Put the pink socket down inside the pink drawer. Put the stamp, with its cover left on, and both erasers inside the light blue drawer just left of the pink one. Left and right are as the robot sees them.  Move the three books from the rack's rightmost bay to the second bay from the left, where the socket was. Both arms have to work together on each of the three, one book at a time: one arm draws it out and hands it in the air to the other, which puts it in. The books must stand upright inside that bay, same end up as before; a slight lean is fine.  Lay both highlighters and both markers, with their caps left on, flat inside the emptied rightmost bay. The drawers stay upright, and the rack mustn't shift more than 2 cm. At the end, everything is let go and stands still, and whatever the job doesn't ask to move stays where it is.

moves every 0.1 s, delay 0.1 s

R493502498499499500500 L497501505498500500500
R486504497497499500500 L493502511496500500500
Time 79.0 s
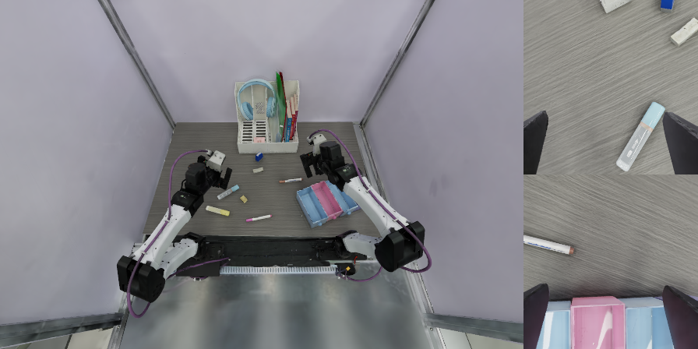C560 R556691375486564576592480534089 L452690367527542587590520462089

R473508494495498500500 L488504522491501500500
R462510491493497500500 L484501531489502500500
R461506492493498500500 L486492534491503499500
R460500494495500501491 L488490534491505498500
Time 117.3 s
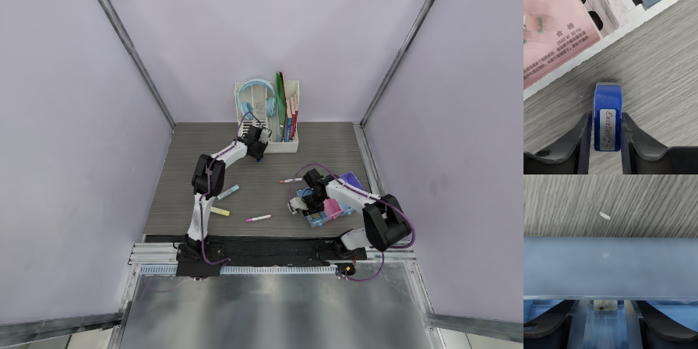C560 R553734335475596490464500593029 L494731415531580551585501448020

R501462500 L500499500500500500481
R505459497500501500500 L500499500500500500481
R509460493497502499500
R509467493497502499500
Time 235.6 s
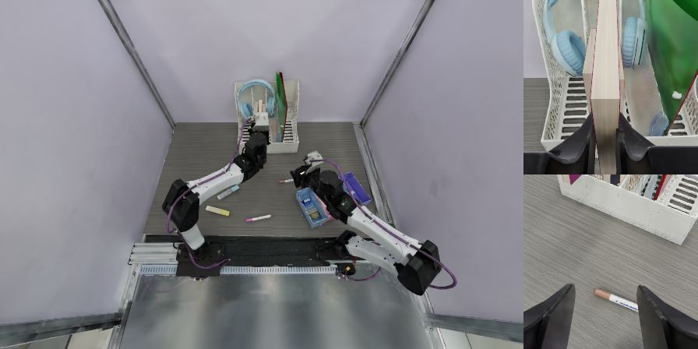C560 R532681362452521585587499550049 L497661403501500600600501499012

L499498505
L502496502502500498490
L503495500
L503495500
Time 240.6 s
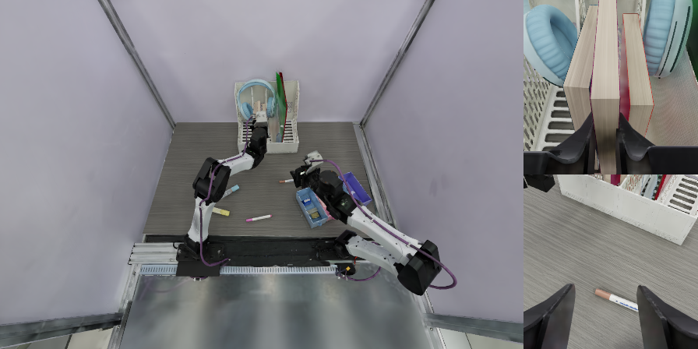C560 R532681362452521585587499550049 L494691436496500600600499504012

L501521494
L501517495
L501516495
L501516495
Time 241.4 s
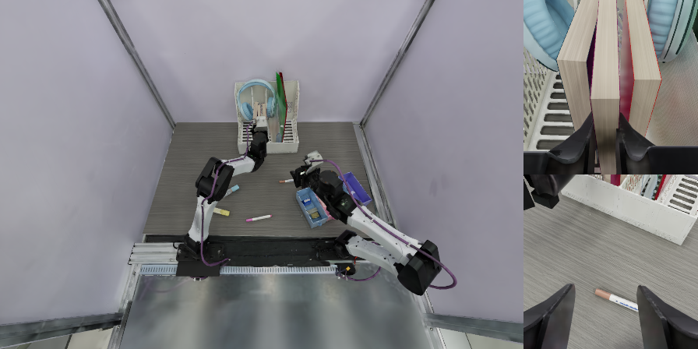C560 R532681362452521585587499550049 L494697436496500600600498504012

L501512494
L501512494
L501511494
L501510494
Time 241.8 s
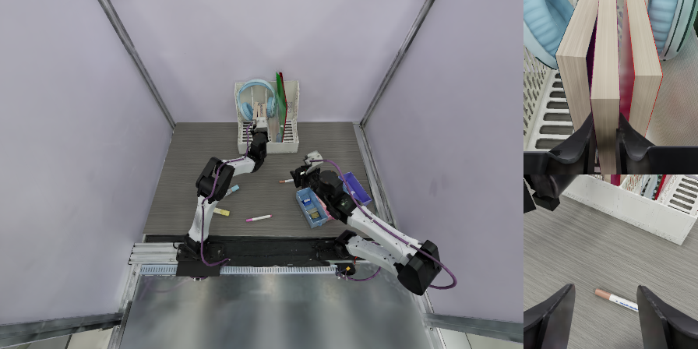C560 R532681362452521585587499550049 L494698436496499600600498504012

L501510494
L501510494
L501509495
L501505497
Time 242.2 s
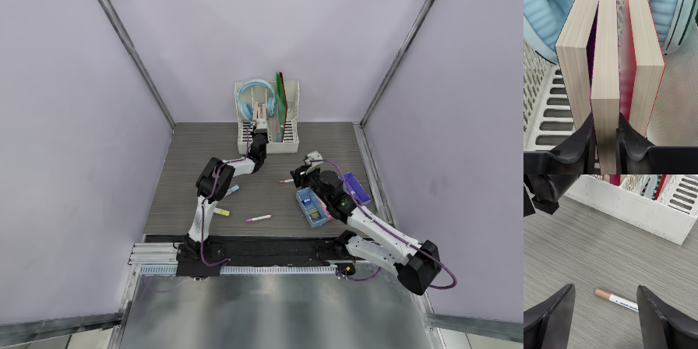C560 R532681362452521585587499550049 L494700435496500600600499504012

hold
hold
hold
hold
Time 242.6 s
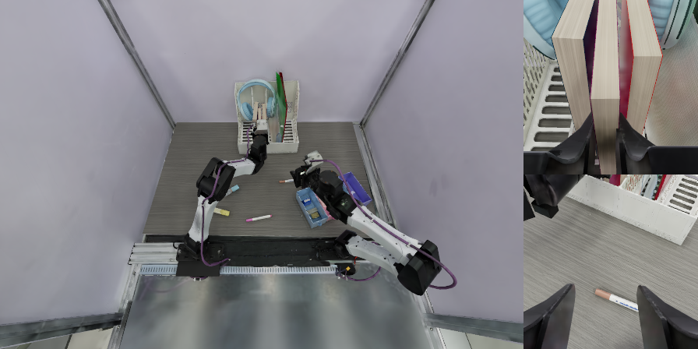C560 R532681362452521585587499550049 L495701434497500600600498503012

hold
hold
L499500500499500500514
L499501500499500500512
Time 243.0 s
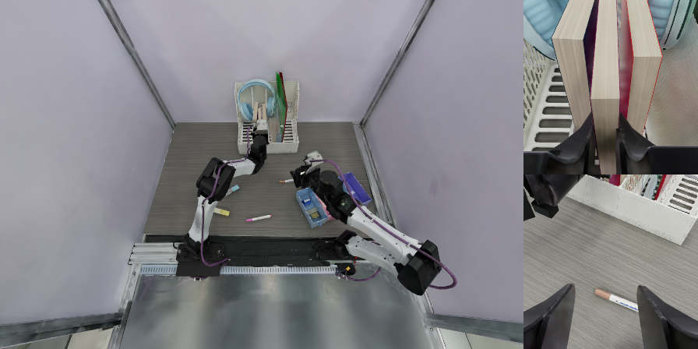C560 R532681362452521585587499550049 L495701434497500600600499503012

L500500500499500500511
L499504500
L499506500497500501500
L499506500497500501500
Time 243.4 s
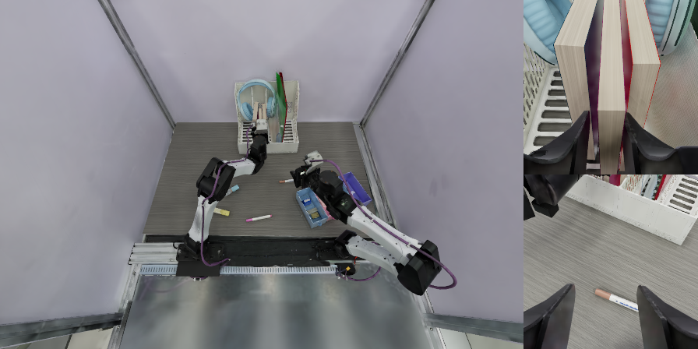C560 R532681362452521585587499550049 L495699434497498600600498503023

L499506500497500502500
L499505500497500502500
L499504500498500501511
L500502500499500501511
L500500500500500500509
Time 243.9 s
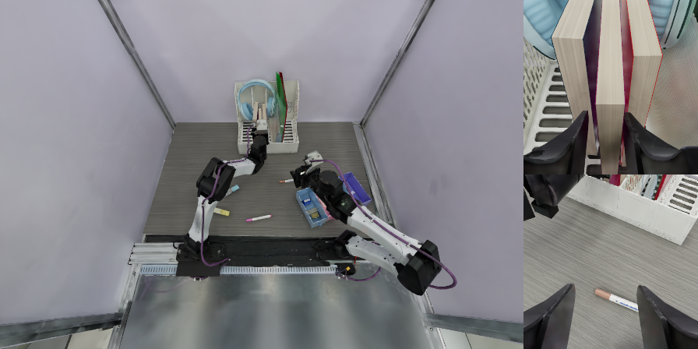C560 R532681362452521585587499550049 L495701434497500600600499503029

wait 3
L500497496
L500496492
L500492480
L501487469
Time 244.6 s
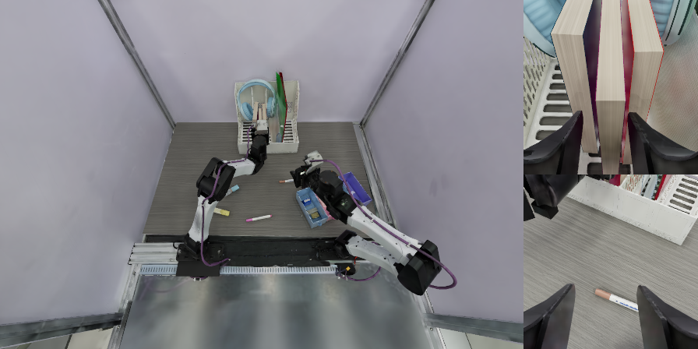C560 R532681362452521585587499550049 L494702434497501600600500503034

L502470460501501498500
L502453458503501497500
L496452461499503496500
L489462465494504497500
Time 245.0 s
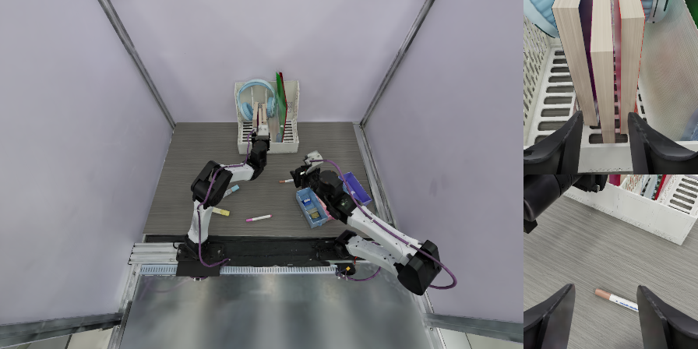C560 R532681362452521585587499550049 L496698423500504600600501499034

L484487468486507499500
L483508469480511501500
L483524470476514503500
L480531471474515505500
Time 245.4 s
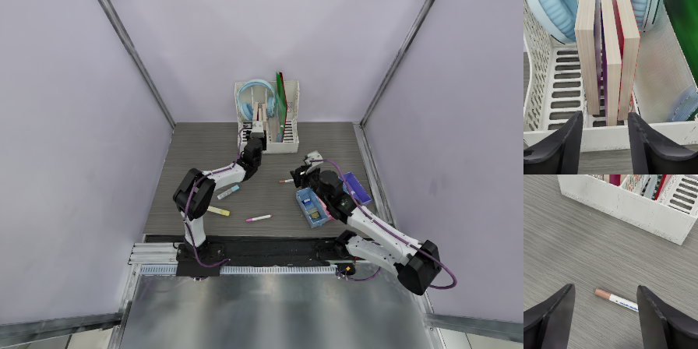C560 R532681362452521585587499550049 L492688413507511599600499493034

L481531470473516505500
L483529467473517505500
L484528465473517505500
L484527463474517506500
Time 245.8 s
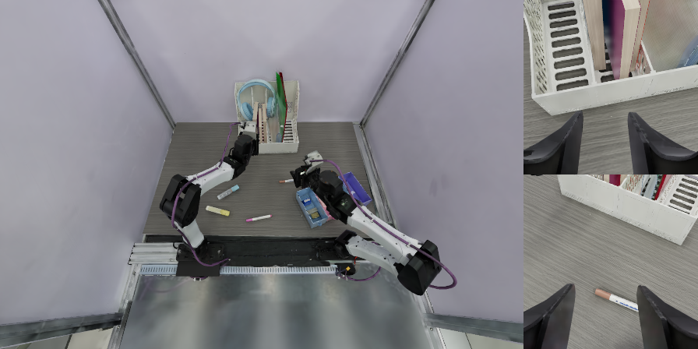C560 R532681362452521585587499550049 L486693408517531594598500482034

L484526463474517507506
L484524464475517508506
L483520465476518509506
L484513467478518509500
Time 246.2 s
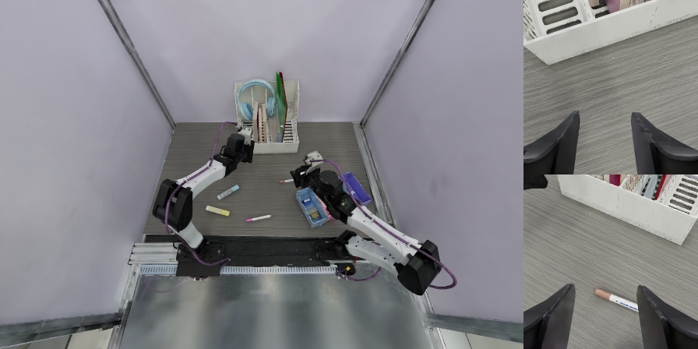C560 R532681362452521585587499550049 L480702397527557577595500467040

L484507469480518509500
L484506468481518510500
L483507468481519511500
L482511467480519512500
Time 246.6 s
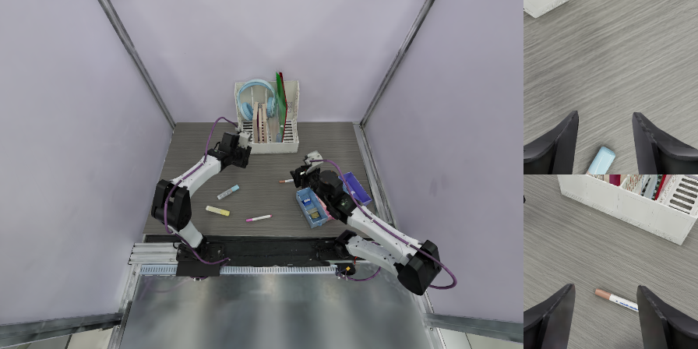C560 R532681362452521585587499550049 L475706389531574560589500454041

L481514468480518513500
L481519468479518514505
L480524467478518515505
L479525467478518516500
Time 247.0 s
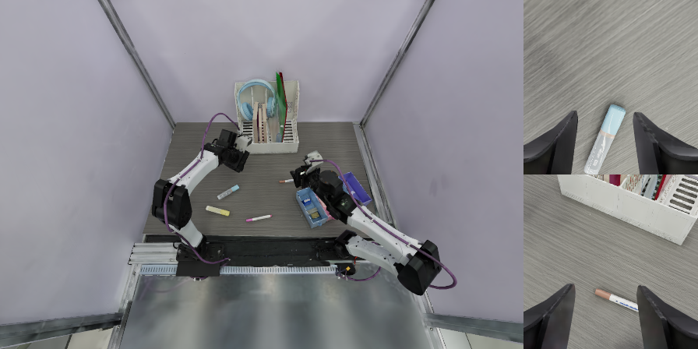C560 R532681362452521585587499550049 L470707383530584545582501443042

L479524468479518516500
L479522469480517516500
L479523471481517517500
L478524472482517519500
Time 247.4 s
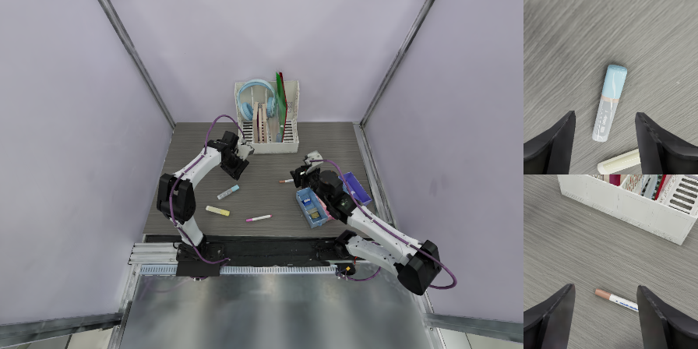C560 R532681362452521585587499550049 L464715373521595521571500430046

L480526476484516519500
L482525480486514517500
L488520485489512514500
L490518488492509511500
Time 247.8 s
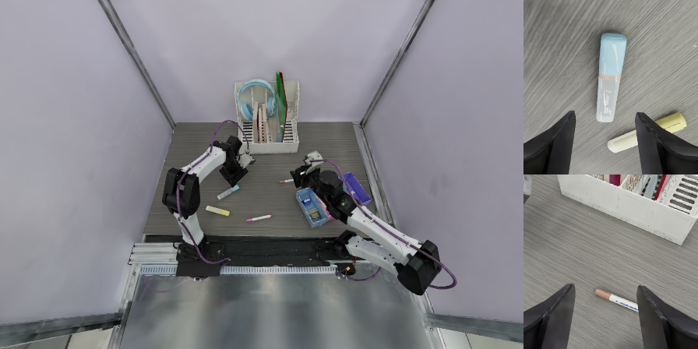C560 R532681362452521585587499550049 L460721368510599508563499422046

L492517491494507509500
L493516491494505507500
L493518490494505506500
L494520489493504506500
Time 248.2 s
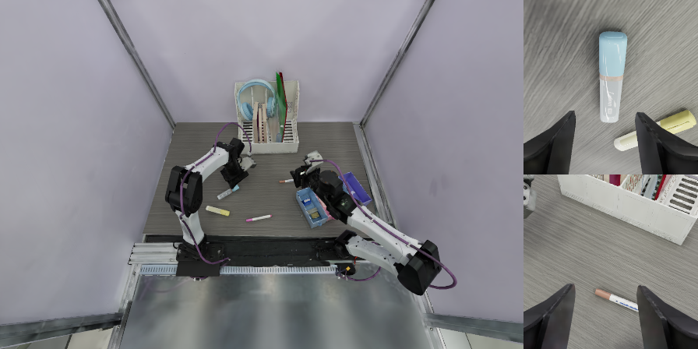C560 R532681362452521585587499550049 L459724367505600504558501419046

L494517489494504505500
L496517492495503505500
L496517492496503504500
L497517493496503504500
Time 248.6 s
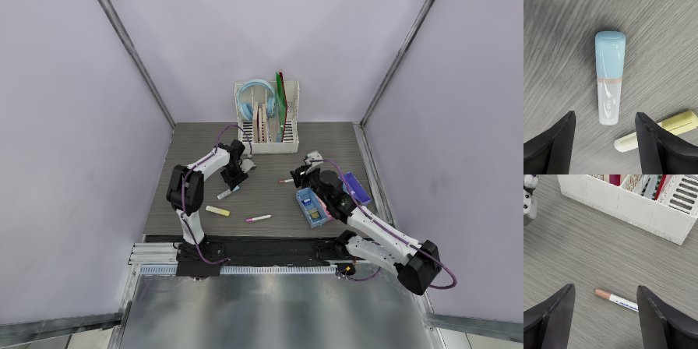C560 R532681362452521585587499550049 L458727367503600502557500418046

L497516492496503504500
L497513493496502503500
L497511493496502503500
L496510493496502503500
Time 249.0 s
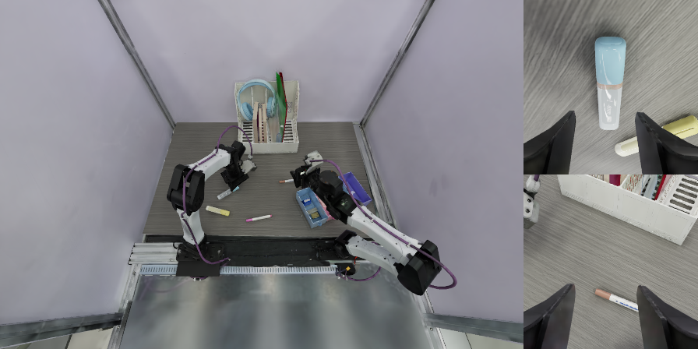C560 R532681362452521585587499550049 L458728367503600502557500418046

L496510492496502503500
L496510492496502503500
L496509493496502503500
L498506495497502502500
L499503497
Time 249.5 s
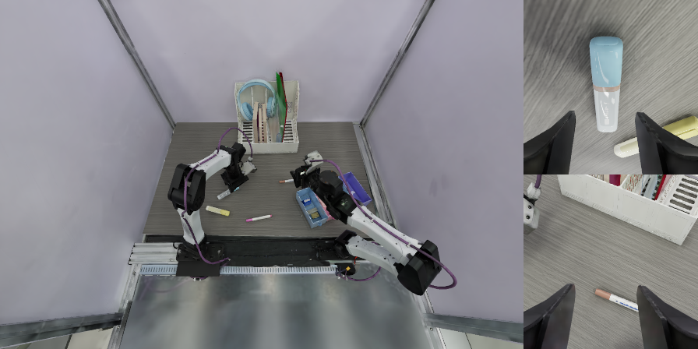C560 R532681362452521585587499550049 L458730365501600500556499417046

L499500498
L499499498
hold
hold
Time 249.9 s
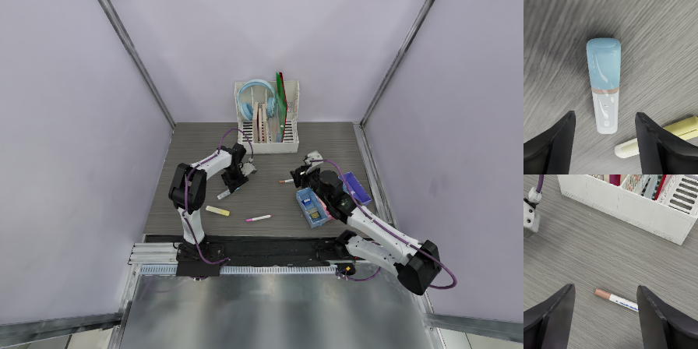C560 R532681362452521585587499550049 L457731365500600499555499416046

L498501499
L497504499500499500500
L496509499
L497511501
L499509503
L500509505
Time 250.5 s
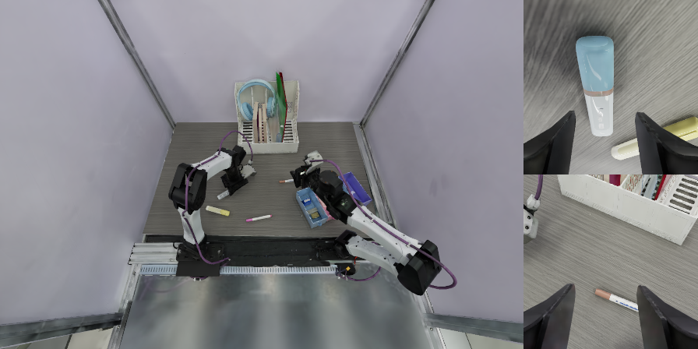C560 R532681362452521585587499550049 L457733363499600497555498416046

L500509505
L499511504
L499509504
L500509504
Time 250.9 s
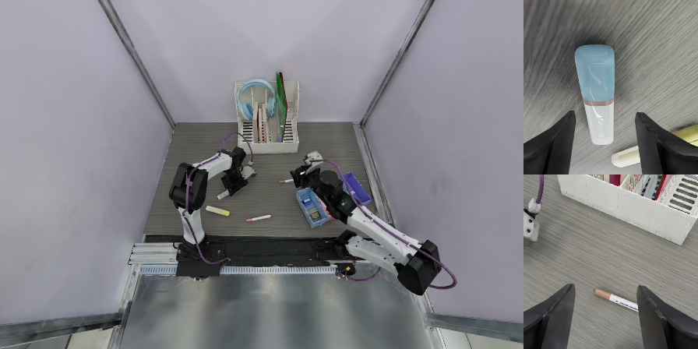C560 R532681362452521585587499550049 L457735363500600497555498416046

L500510505
L500508504
L499506504
L500503504
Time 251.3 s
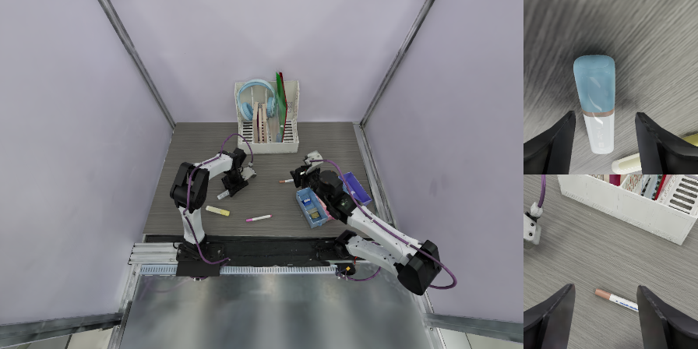C560 R532681362452521585587499550049 L457738363500600497555498416046

L499502504
L499502503
L499502503
L500502502
